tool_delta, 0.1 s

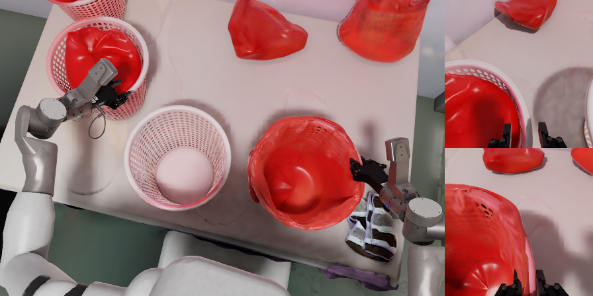R 359 1059 271, -27 67 69, 96 17 22, 18. L -277 1044 475, 49 67 56, 64 17 -75, 34. Camera 1355, 0 96 28, 100 0 0

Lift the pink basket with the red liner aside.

R518540515488506511482 L500500500500500500502
